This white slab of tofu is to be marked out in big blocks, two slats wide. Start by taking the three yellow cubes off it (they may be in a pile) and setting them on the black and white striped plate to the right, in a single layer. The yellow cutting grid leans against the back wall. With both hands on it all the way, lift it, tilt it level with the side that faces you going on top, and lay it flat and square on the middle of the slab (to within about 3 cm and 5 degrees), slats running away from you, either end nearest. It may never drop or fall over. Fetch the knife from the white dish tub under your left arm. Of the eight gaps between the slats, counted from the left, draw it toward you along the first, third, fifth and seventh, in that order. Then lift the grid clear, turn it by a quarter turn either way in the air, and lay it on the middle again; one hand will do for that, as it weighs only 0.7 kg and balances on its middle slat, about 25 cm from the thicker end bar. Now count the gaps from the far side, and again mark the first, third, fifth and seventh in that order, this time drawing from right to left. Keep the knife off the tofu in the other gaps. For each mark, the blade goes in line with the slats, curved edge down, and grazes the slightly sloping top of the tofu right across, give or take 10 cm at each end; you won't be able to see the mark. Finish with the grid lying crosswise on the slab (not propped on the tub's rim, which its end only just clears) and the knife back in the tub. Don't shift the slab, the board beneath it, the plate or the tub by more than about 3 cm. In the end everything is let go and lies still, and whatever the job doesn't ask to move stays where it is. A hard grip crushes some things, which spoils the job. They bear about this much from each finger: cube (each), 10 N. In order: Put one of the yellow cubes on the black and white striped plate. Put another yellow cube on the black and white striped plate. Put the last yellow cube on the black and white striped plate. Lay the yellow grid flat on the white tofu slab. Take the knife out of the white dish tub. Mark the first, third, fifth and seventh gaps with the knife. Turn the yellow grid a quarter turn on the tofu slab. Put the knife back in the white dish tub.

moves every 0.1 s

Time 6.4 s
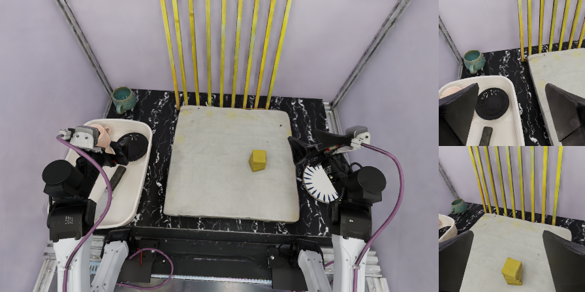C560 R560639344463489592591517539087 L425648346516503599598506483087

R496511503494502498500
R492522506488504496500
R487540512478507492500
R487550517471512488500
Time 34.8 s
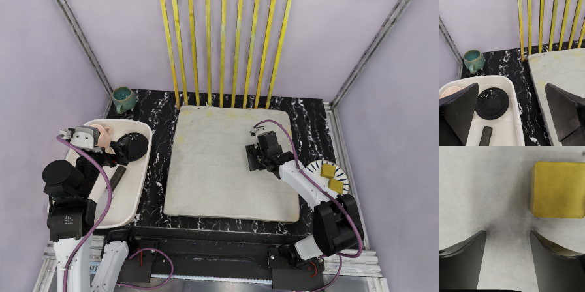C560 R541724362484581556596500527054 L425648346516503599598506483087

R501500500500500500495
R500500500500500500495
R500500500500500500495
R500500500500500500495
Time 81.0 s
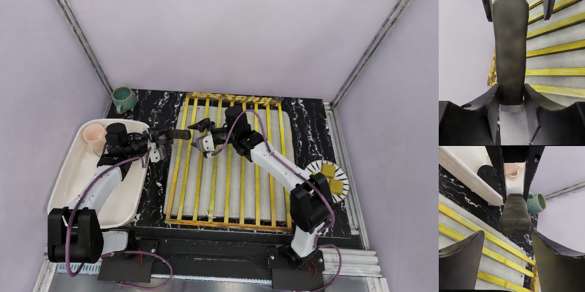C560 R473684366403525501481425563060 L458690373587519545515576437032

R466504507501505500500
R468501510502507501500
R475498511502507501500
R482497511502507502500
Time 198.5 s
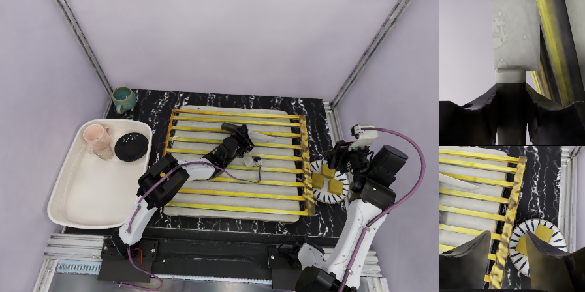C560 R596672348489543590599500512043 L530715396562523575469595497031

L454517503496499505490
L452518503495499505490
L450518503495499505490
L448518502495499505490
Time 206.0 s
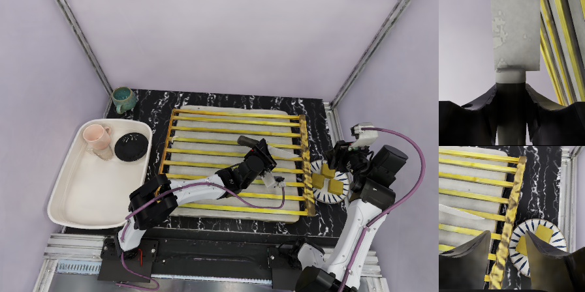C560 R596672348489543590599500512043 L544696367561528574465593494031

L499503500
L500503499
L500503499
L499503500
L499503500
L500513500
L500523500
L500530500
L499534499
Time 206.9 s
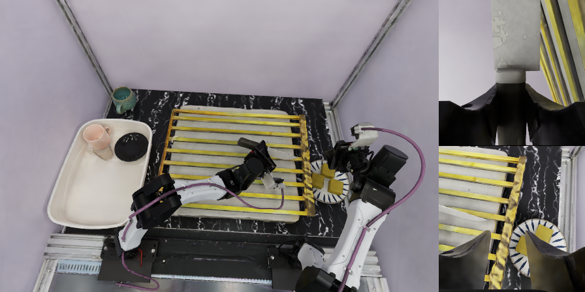C560 R596672348489543590599500512043 L545700367561528574464593494031

L499531499
L499524499
L499520500
L499519499
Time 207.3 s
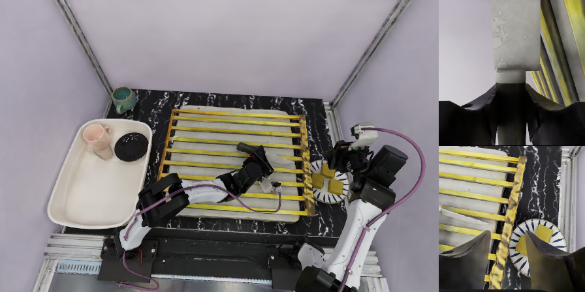C560 R596672348489543590599500512043 L544710367560530574463593493031

L499519499
L499518499
L498512499
L498508499
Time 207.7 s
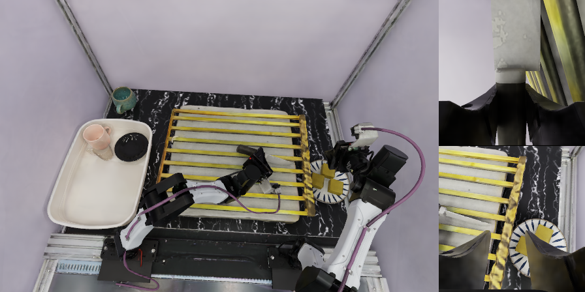C560 R596672348489543590599500512043 L545714368561528574465593494031

L497507499
L497507499
L497507498
L498507498
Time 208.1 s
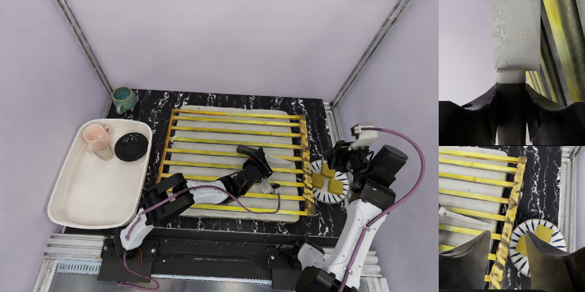C560 R596672348489543590599500512043 L545714367561527574465594495031

L498507498
L498506499
L498506499
L498506499
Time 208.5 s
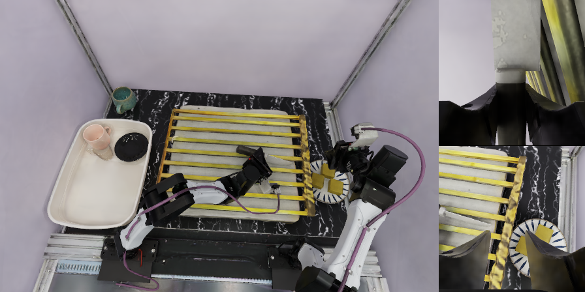C560 R596672348489543590599500512043 L545714367561526574466594495031

L498506500
L499505500
L499505499
L499505499
L499505499
L499505500
L499505500
L499505499
L499505499
L499505499
L499505500
L499504500
L492508500
L485512500
L476513500
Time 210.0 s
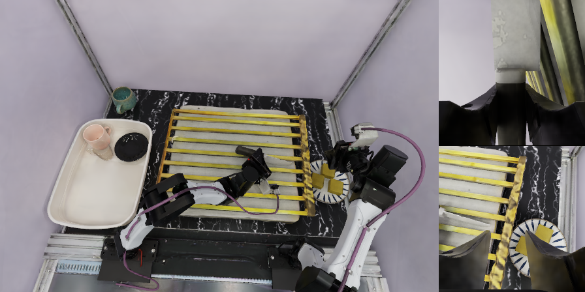C560 R596672348489543590599500512043 L543714367562524575468595496031

L469514500498500503490
L463512501497500504490
L461513503497500505490
L459513503497500505490
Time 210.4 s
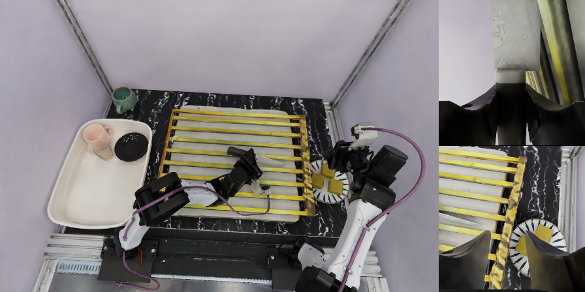C560 R596672348489543590599500512043 L535715367563523574470595496031

L459513503497500505490
L457514503497499506490
L456514503497499506490
L455514503497499506490
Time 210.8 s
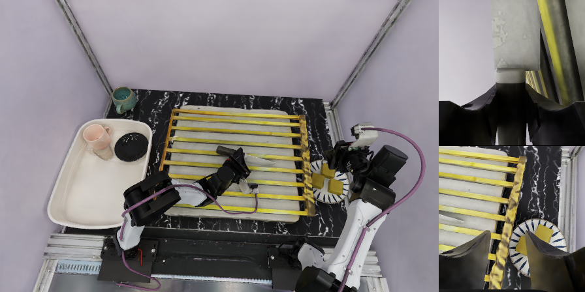C560 R596672348489543590599500512043 L524715368563523574470595496031

L453515503497499506490
L452515502496499506490
L451515502496499506490
L450515501496499506490
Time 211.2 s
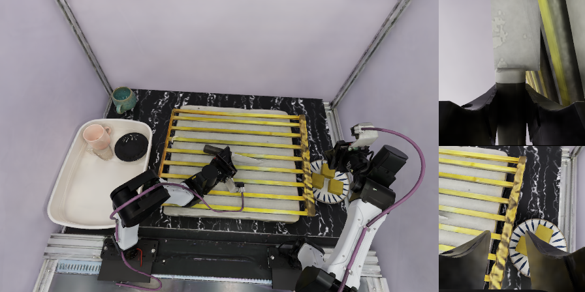C560 R596672348489543590599500512043 L511715369563523575471596496031

L449515501496499506490
L448516501496499506490
L448516501496500507490
L448515500496500507490
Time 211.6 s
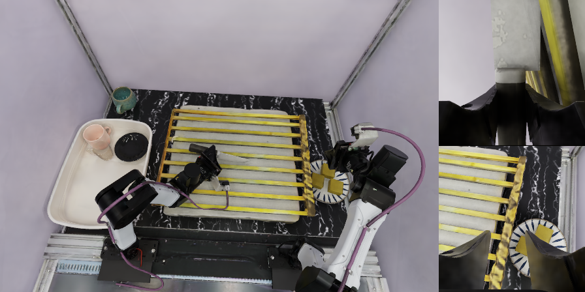C560 R596672348489543590599500512043 L496715370562523575471596495031

L448515499496500507490
L449515498496500506490
L451516498495501506490
L454515498495501506490
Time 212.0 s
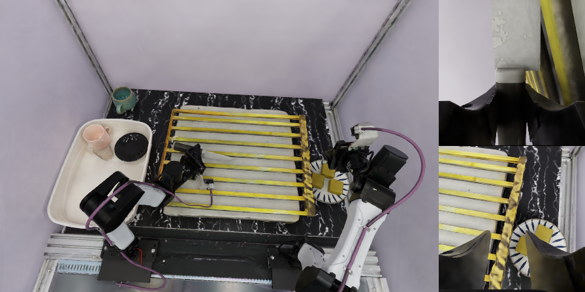C560 R596672348489543590599500512043 L481716372561523576471595494031

L456515498495501506490
L459515497495501506490
L461514496495502506490
L462514495495502506490
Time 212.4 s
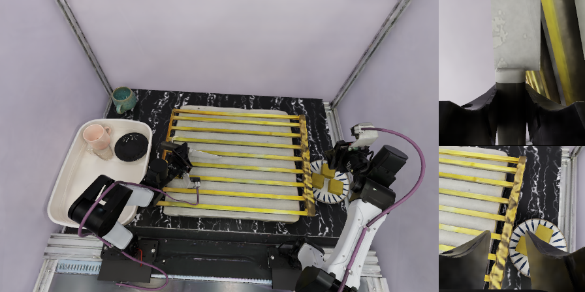C560 R596672348489543590599500512043 L468716373560524576470595494031

L463514495495502506490
L464514495495501505490
L466514495495501505490
L467511495495501505490
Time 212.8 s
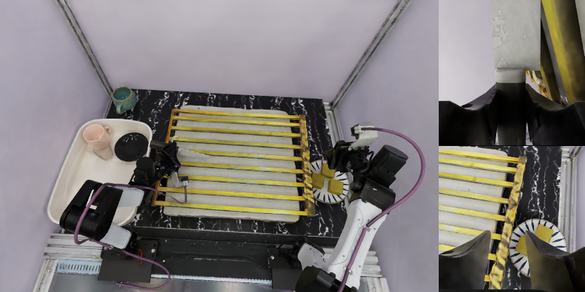C560 R596672348489543590599500512043 L457715374560525576469595493031

L468508495495501504490
L474506495495501504490
L480506494495502503490
L490506494496502503490
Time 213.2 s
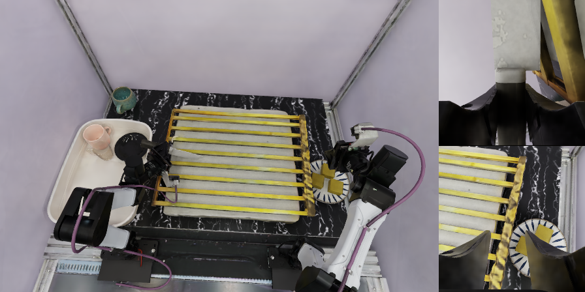C560 R596672348489543590599500512043 L449715374559528576467594491031

L495506495497502502490
L498506496497501502490
L499506497497501502490
L498506497497501502490
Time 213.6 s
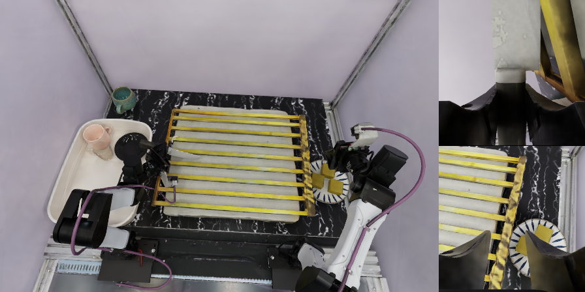C560 R596672348489543590599500512043 L449715373559529575466594491031

L498506497497501501490
L498505498
L499504499
L500504499
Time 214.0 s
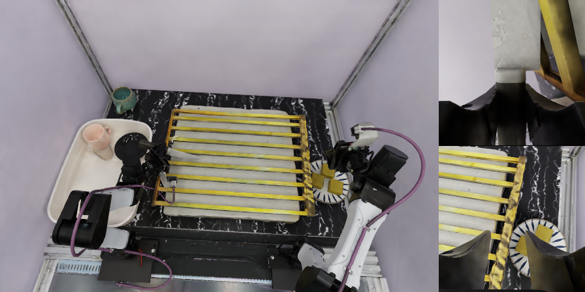C560 R596672348489543590599500512043 L448716373559529575466593491031

L500504499
L500504499
L502493501
L503483502
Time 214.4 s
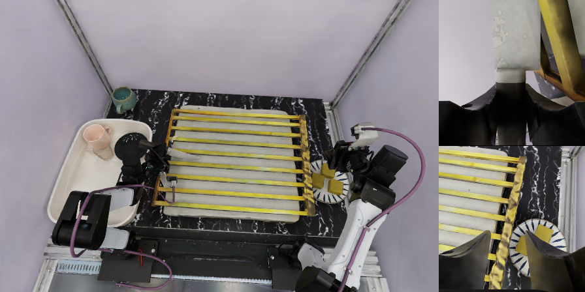C560 R596672348489543590599500512043 L448715373559531574465593489031

L505468504
L506456505
L509441509504499499490
L514426513508500498490
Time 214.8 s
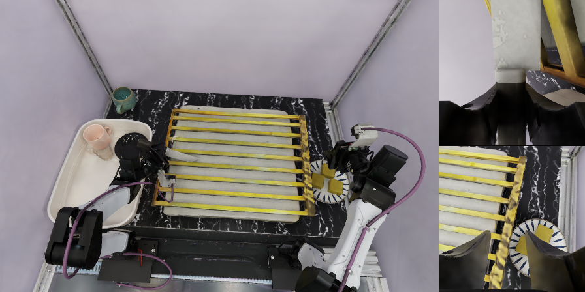C560 R596672348489543590599500512043 L448712372557541571461590479031

L532416515512501496490
L545415514513500495490
L561421509513500494490
L568426505512498492490
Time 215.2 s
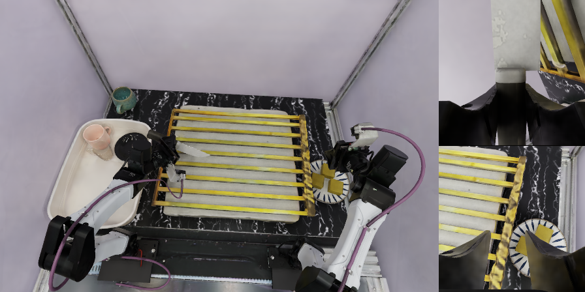C560 R596672348489543590599500512043 L462700372559543568456588482031

L572430498513496491490
L574434493513494489490
L577444484512492488490
L577450477512491487490
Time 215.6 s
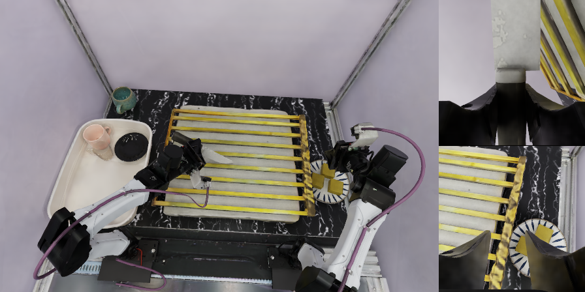C560 R596672348489543590599500512043 L487694363560546566449585487031

L577451473512490485490
L577449472512490483490
L578447472512489481490
L579447471511489480490
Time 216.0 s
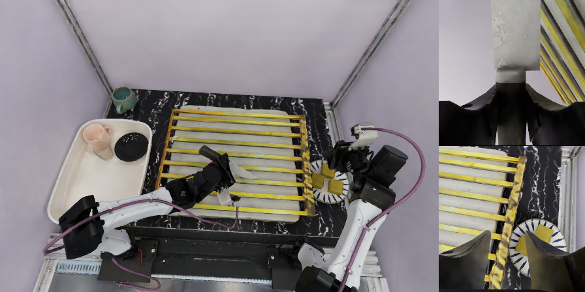C560 R596672348489543590599500512043 L511694348558546567443582492031

L576453472510489478490
L572459475508490478490
L559473485506490477490
L550482492505491476490
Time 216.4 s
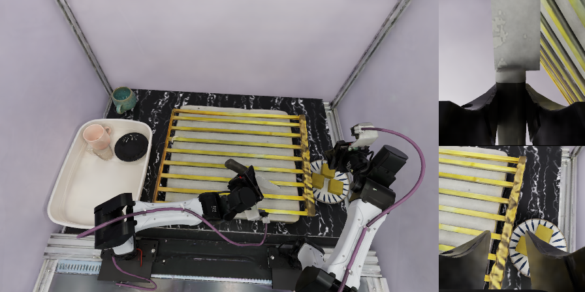C560 R596672348489543590599500512043 L531696338556545570441581496031

L539487499504492475490
L536485502505493474490
L533473502505494471490
L531463502505495469490
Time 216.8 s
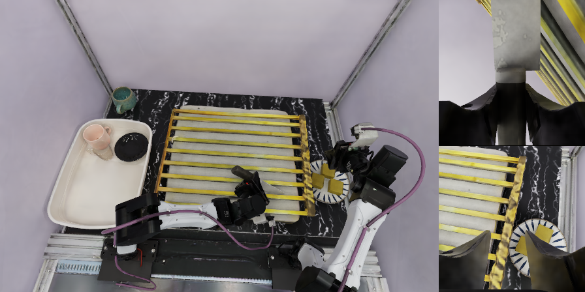C560 R596672348489543590599500512043 L536706338552546573438578495031

L526458500504496470490
L523457500503497472490
L521457500503497473490
L520456499503497473490
L520457499503497473490
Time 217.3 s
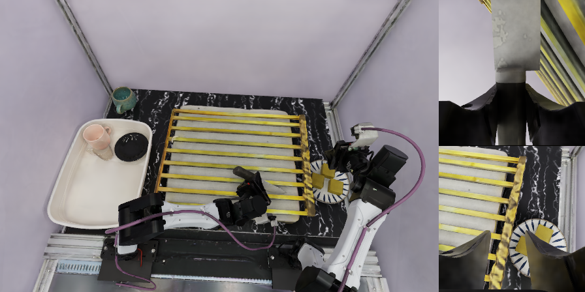C560 R596672348489543590599500512043 L537707338552543573441580495031

L520457499503497473490
L519459500503498474490
L515465501503498478490
L510474502503499483490
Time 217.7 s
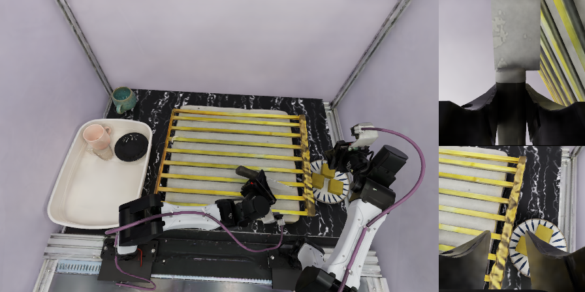C560 R596672348489543590599500512043 L541701338556536575452587494031

L507480502502499487490
L506484501502500490490
L505488501502500493490
L504491500502501495490
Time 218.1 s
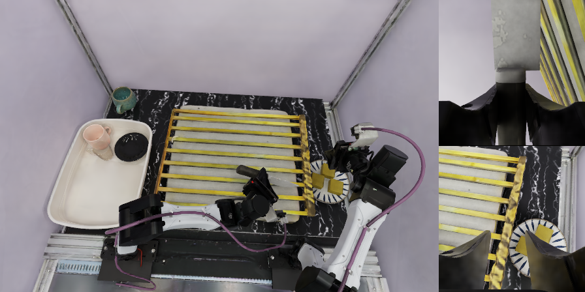C560 R596672348489543590599500512043 L542697338558531576459591494031

L503494500501501497490
L502497500
hold
hold
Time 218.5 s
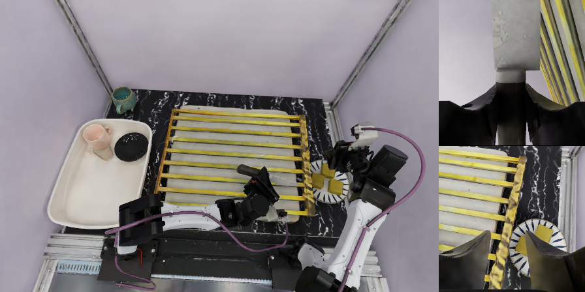C560 R596672348489543590599500512043 L542696338559529576462592495031

hold
L501511499
L501521500
L501529500
L499537499
L497539499500501503490
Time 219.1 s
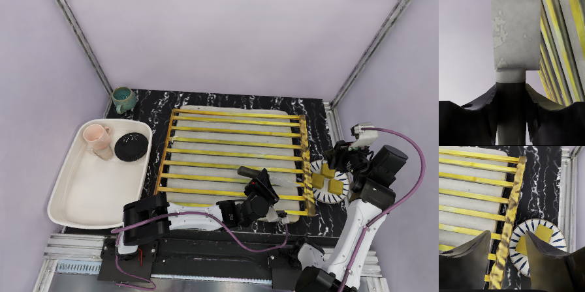C560 R596672348489543590599500512043 L543701338559528576462593495031

L497535499
L498530499
L498528499
L498527499
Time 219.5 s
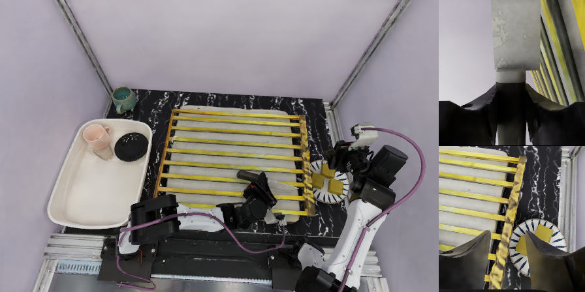C560 R596672348489543590599500512043 L543709338559528576463593495031

L497526498
L496520498
L496515498
L496510498
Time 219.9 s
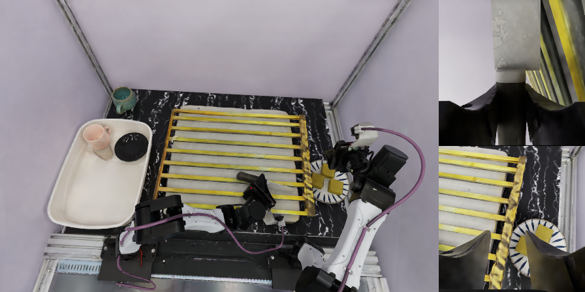C560 R596672348489543590599500512043 L544712338559527576463593495031

L496510498
L496511498499501503490
L496511498499501504490
L496510498499500504490
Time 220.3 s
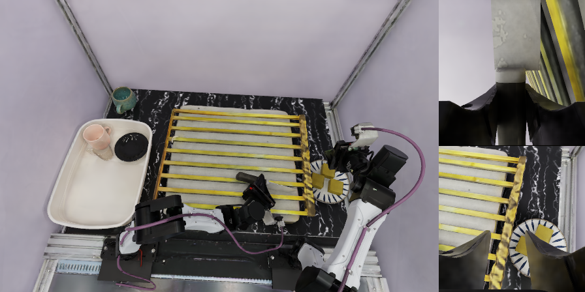C560 R596672348489543590599500512043 L543712338559527576463593495031

L498508499
L499506499
L499506499
L499508499
L499509499
L499509499
L499509499
L499509499
L498509499
L498508499
L498508499
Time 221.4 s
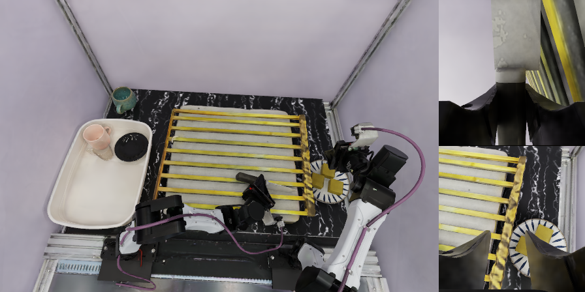C560 R596672348489543590599500512043 L543713338559527576463593495031

L498508499
L499508499
L499508499
L499507499
L499507500
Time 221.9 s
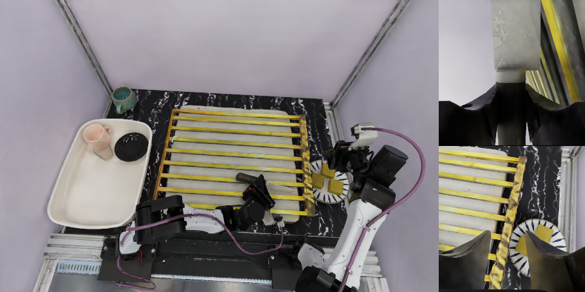C560 R596672348489543590599500512043 L543713338559527576463593496031

L499507500
L491510500
L484514500499501503490
L474515500499500503490
L468513501499500505490
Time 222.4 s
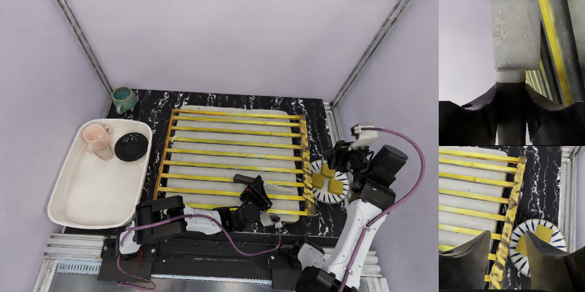C560 R596672348489543590599500512043 L540714337561524576469595495031

L461512502498500508490
L459512503498500510490
L458512505499499510490
L456512506499499510490
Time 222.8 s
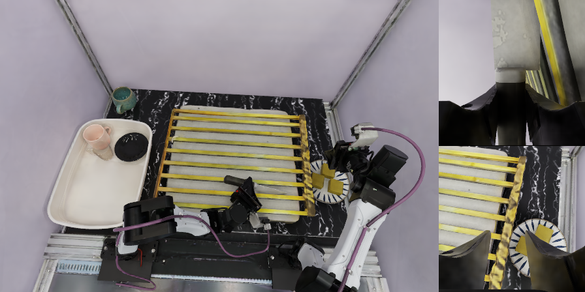C560 R596672348489543590599500512043 L531715336562524574470595495031

L454512507499498511490
L452512508499498511490
L451512508499497511490
L451512508499497511490
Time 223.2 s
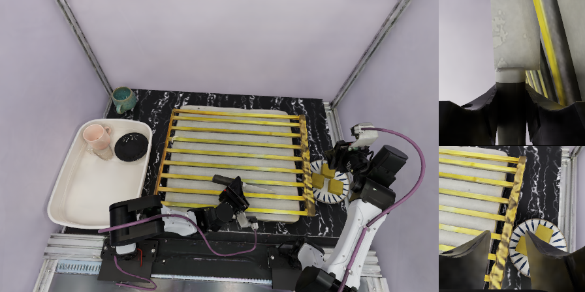C560 R596672348489543590599500512043 L520715337562525574469595494031

L450512508499497511490
L449512507499497512490
L447512507499497512490
L447512507499497512490
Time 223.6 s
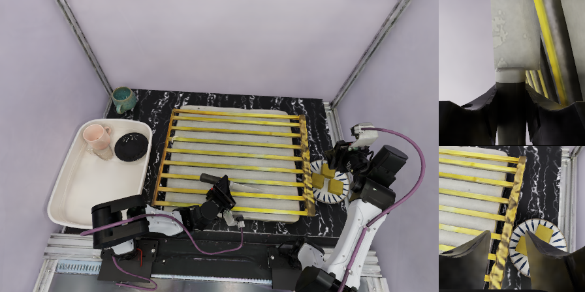C560 R596672348489543590599500512043 L508715338562526574469595493031

L447512506499497511490
L447512506499497511490
L449512505499497511490
L451512505499497511490
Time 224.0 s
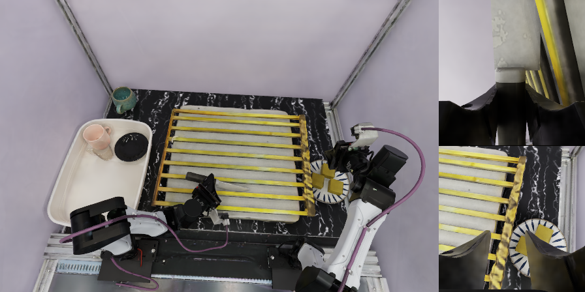C560 R596672348489543590599500512043 L495715339560527575468594492031

L454512504499498511490
L456512504499498511490
L458511503499498511490
L460511502499498511490
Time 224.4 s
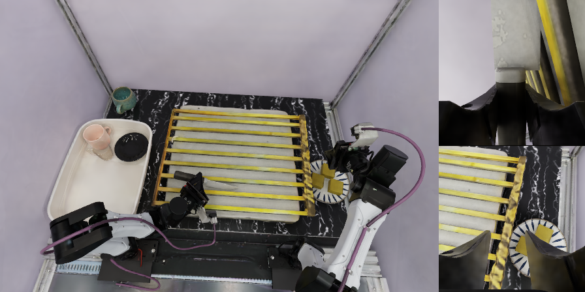C560 R596672348489543590599500512043 L486715340559527576468594491031

L462511502499499511490
L463512502498499511490
L465513501498499511490
L467513501498499511490
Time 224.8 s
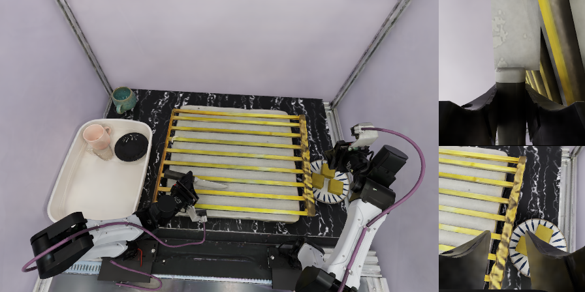C560 R596672348489543590599500512043 L476715341558529576466594491031

L469513500498499510490
L469512500498499510490
L470512500498499510490
L471512499497499510490
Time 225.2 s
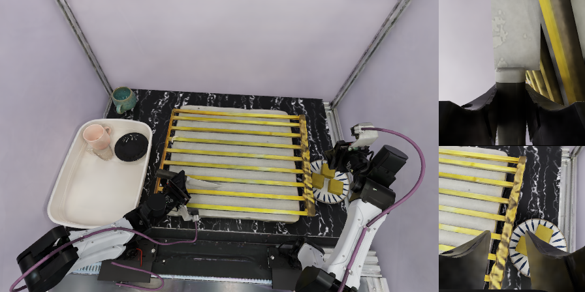C560 R596672348489543590599500512043 L468714342557529576465593491031

L472512499497499509490
L473513499497499509490
L473512499497499508490
L473512499497500508490
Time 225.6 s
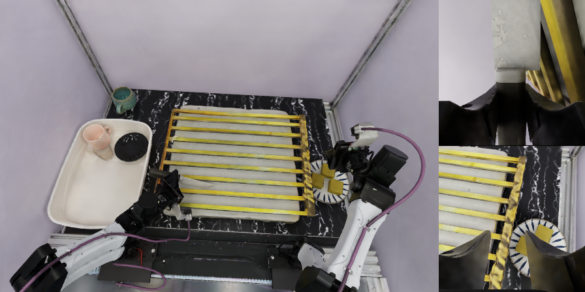C560 R596672348489543590599500512043 L462714343556531577463593490031

L473512498497500508490
L474511498498500508490
L476510497497500508490
L477509497497501507490
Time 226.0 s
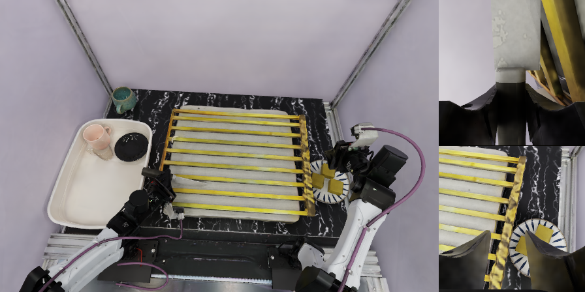C560 R596672348489543590599500512043 L455714343555531577462592490031

L478507497497500507490
L479506497497501507490
L483502498498501506490
L484499498498501505490
